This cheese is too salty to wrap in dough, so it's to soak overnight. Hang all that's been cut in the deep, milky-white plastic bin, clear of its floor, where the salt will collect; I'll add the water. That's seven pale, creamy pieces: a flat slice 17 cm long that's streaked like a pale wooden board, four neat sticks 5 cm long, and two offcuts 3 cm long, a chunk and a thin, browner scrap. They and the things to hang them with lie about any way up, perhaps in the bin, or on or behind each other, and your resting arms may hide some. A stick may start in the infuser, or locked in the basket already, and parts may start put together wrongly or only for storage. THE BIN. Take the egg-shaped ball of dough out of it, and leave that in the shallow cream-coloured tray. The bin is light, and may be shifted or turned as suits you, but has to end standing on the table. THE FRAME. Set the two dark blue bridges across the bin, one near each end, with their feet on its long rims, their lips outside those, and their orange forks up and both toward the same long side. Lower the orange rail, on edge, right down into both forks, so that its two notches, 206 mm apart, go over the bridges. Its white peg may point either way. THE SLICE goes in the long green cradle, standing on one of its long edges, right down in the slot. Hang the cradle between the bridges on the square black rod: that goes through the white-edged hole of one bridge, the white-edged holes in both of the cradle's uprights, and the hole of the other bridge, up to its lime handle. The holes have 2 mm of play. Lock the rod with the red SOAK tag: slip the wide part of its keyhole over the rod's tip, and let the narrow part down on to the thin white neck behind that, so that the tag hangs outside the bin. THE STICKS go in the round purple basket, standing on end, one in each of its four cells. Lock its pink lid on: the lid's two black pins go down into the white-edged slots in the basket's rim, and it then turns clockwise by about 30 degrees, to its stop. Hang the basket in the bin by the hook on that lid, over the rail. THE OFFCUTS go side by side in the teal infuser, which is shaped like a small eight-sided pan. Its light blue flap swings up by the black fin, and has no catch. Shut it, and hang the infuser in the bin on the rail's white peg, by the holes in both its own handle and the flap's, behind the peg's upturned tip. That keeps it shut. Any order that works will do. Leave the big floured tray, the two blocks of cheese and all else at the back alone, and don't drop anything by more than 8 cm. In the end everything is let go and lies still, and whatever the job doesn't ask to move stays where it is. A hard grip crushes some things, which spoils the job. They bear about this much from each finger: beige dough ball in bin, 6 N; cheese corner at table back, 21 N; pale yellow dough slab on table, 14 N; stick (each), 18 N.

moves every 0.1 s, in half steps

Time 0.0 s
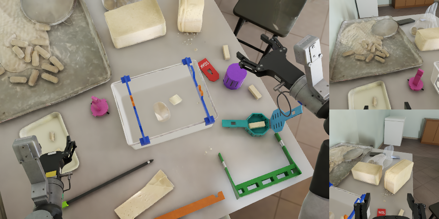C571 R551675350441524577579498561071e587704233 L427708297479557579597501525071e455701171

R504498499508514502500 L498508493500488500460
R507498498515528506500 L497514489500478500460
R499502489516530511500 L508524488503476497469
R499504487516530511500e454496416 L508530488503474497488
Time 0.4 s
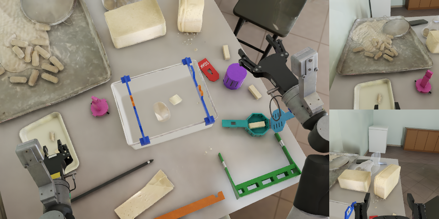C571 R553673350457513589590495544071e576705222 L425711295466556576592502540030e465702171

R499504487516530511500e471488419 L506546485501474498500
R498510487514530508500 L508556486499476498500e540500491
R497522489510530507500 L508570486499476496500e526498489
R497534489506532508500e497484445 L506576487499478498500
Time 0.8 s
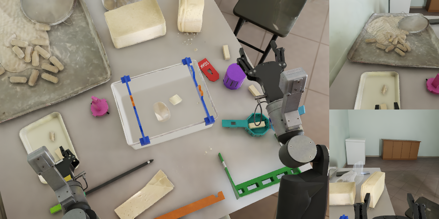C571 R555674349480501598598497520071e569702209 L425722292453555569583501556028e474702170

R496532491502518507500e526492468 L509556490499488498500
R490550493491508502500 L507546492499490498500
R501566496484512499500 L500548492500486500500e496500499
R497578495479512500500e515498492 L505558491498484499500e490500499
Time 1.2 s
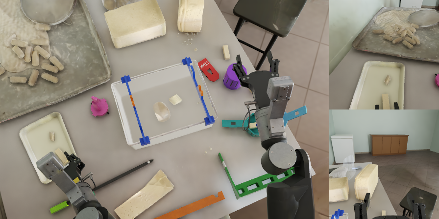C571 R555685348490507599599500510071e571701204 L425732290447556564577500564028e476702170

R497578497477506500500e533502501 L504536495498494499500
R492578498476500497500 L504512501
R498574499474500497500
R498574499474500497500e530506519 Le476500497
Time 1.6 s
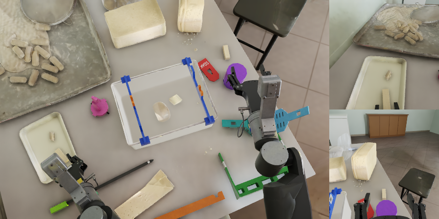C571 R555701347492525596600500508071e574701205 L426735290446557563576500565028e475702170

R499570502476500497500e539506524 Le470500497
R498564501478498496500
R498538501488500499500
R499530502490500499500e528502519
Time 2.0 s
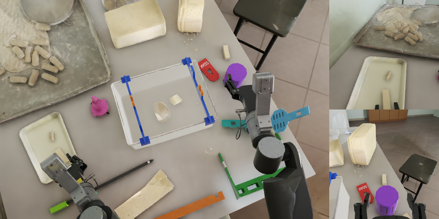C571 R555711347492537593600500508071e578702209 L426735290446556563576500565028e472702169

R500534500488500499500e537502523
R499532502488498497500 Le473498499
R498526501490500499500 Le473498499
R498520501492500500500
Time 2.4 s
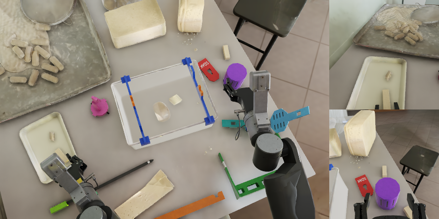C571 R555718347493545589600500508071e583703212 L426735290446556563576500565028e469702169

R500516500e529498515
R500514500496500501500e537498517
R500514500495500496500
R498514499494500498500
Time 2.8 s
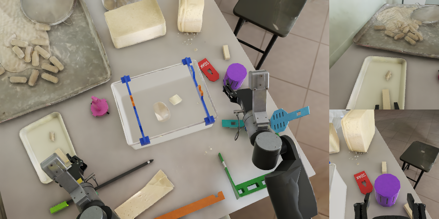C571 R555721347493548587600500508071e587702214 L426735290446556563576500565028e469702169

R498514501 Le484498499
R500510500498500499500e520498510 Le484498499
Re520498510
hold
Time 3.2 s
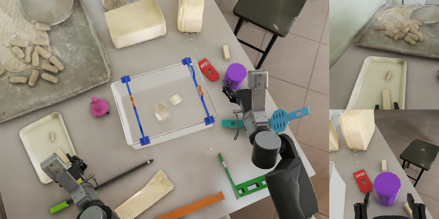C571 R555723347493549587600500508071e589702216 L426735290446556563576500565028e467702169

hold
hold
hold
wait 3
R499508518 L491508510
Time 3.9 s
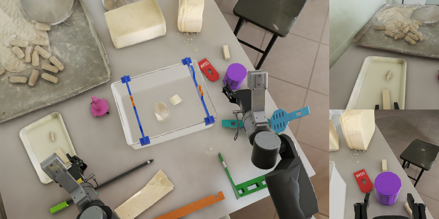C571 R555723347493550587600500508071e589702216 L426735290446556563576500565028e466702169

R497514532 L484516518499498502500
R497510532 L485514516
R497508526 L487510515
R497510524 L489510516
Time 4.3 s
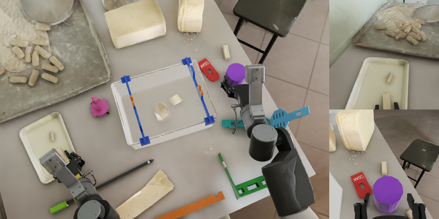C571 R555726353494550587600500508071e588703221 L423738293445556562575501566028e465703172

R498508522e509500528 L488510513
R498502514e511500520 L494506507
R499502510 L497502503
R499504512
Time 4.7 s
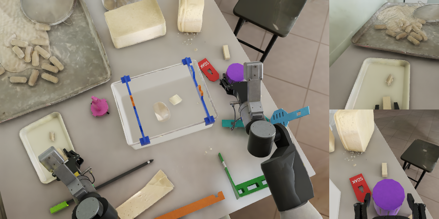C571 R554727355493550587600500508071e589703224 L422739294445556562575501566028e465703174

R498506514
R498504514 Le490498499
R498504514 Le488498499
R499502510
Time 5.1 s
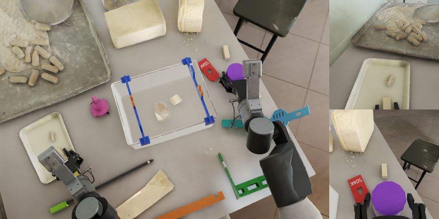C571 R554729357494550587600500508071e589703226 L422739294445556562575500566028e464703174

R498500506
hold
hold
hold
hold
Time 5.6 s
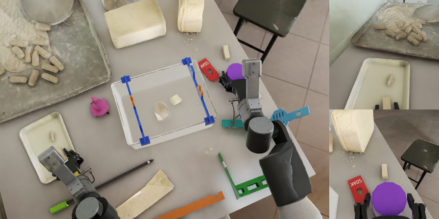C571 R554729358493550587600500508071e589703226 L422739294445556562575501566028e463703174

hold
hold
R502498501498500499482
R500498500498500499482
R501498502500500500488
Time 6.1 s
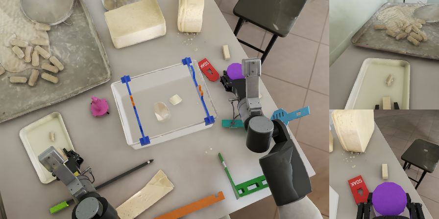C571 R554729358493550586600500508060e589703226 L422739294445556562575501566028e463703174

R502498501500500500493
R502500501500500500493
R500500500500500500493
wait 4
L500500500500500500495
L500500500500500500495
L500500500500500500492
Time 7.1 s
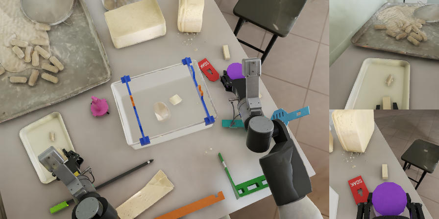C571 R554729358493550586600500508060e589703226 L422739294445556562575501566023e463703174

L500500500500500500492
L500500500500500500492
L500500500500500500492
L500500500500500500495
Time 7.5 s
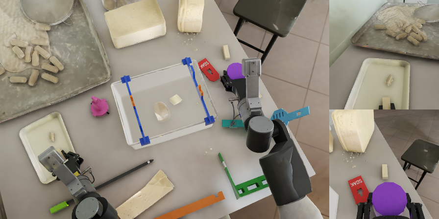C571 R554729358493550586600500508060e589703226 L422739294445556562575501566014e463703174

hold
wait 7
R500480500 L510468493503502503500
R500460500 L522438488506504508500
R501450502 L544446477510508515500
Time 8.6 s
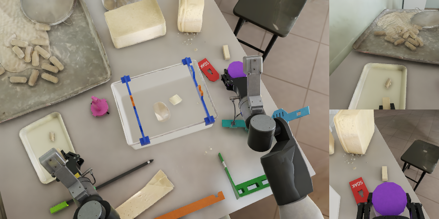C571 R554724358493550586600499508060e588704227 L424731293444551565576502565013e463702170

R501454502 L559472469513510520500
R499464502 L559494467510512517500
R499478502 L562496472508514515500
R499492502 L567492476508516515500
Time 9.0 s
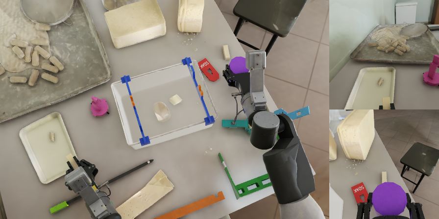C571 R554719358493550586600499508060e588704228 L436728288443537573581507558013e462699161

L576494474506518514500
L547498482504510507500
L550502494498514501500
L562498501495520503500
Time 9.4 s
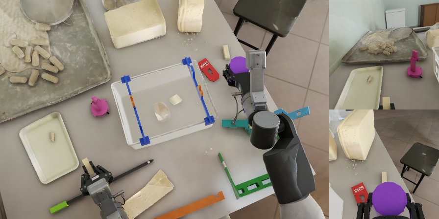C571 R554719358493550586600500508060e588704228 L447727285449534579586511550013e461697156

L577498501496524501500
L550498500498516499500
L551500504494518498500
L563502512489524495500
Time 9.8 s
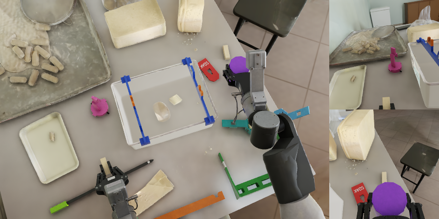C571 R554719358493550586600500508060e588704228 L459728286462538584592512537013e459696155

L563500514490522493500
L562496516489522495500e502506509
L570500518488526492500
Re510498503 L558496517492520493500
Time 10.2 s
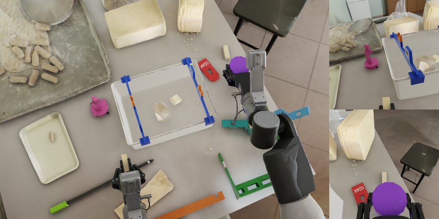C571 R554719358493550586600500508060e588704228 L472729289478547585597511520013e459697158

Re512498503 L558496517492520493500
L570500518488526492500
L560496517490522493500
L558496517492520493500
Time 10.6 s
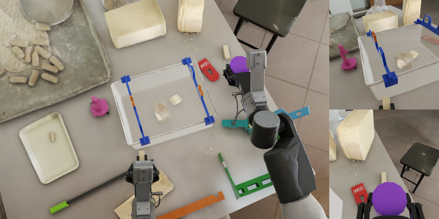C571 R554718358493550586600500508060e589703229 L484730291493555583600507504013e458699163

L568498518492524493500
L562498516493522494500
L561500513495524494500
L569504512495528494500
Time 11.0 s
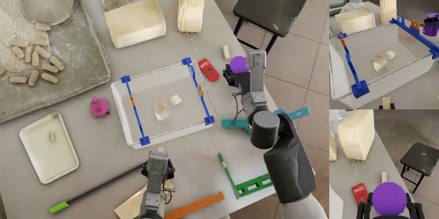C571 R554718358493550586600500508060e589703229 L498730294510559580599502486013e457700169

L561504511495524496500
L560506509501524498500
L561506505505526497500
L552510500505524497500
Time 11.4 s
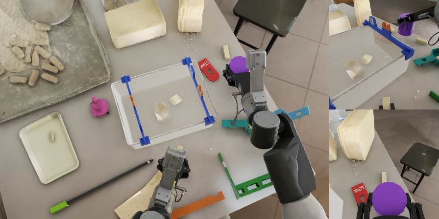C571 R554718358493550586600500508060e589703229 L509731295524559577596500470013e454701174

L531506501504514499500
L518514501502508501500
L516522501502506501500
L515524500502506501500
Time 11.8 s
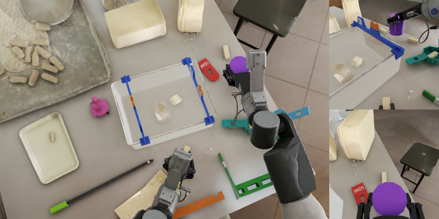C571 R554718358493550586600500508060e589703229 L514734296531556577593500463013e452701176

L513520498
L506510500
L504508499
L502510501
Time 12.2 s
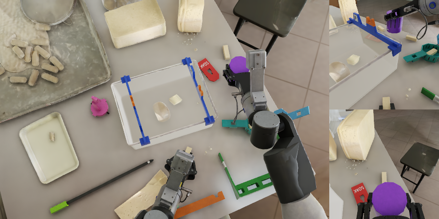C571 R554718358493550586600500508060e589703229 L515737295531556577593500462013e452701177

L502514501
L502514499
L502514499
L502508499
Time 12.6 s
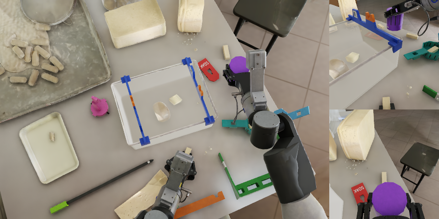C571 R554718358493550586600500508060e589703229 L515740295531556577593500462013e452701177

hold
hold
hold
L502500501500502500540
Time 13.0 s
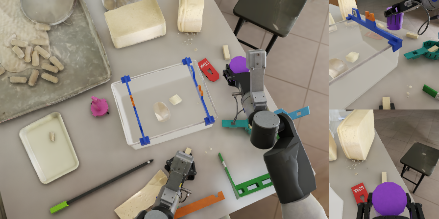C571 R554718358493550586600500508060e589703229 L515740295532556576592500462019e452701177

L502500501500502500540
L500500500500500500540
L500500500500500500527
L500500500500500500515
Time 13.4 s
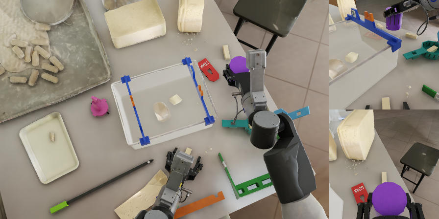C571 R554718358493550586600500508060e589703229 L516740295532556576592500461067e451701177

L500500500500500500506
hold
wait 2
R478478498498498514490 L493470490501500498500
R456458495496498528490 L486438477501500496500
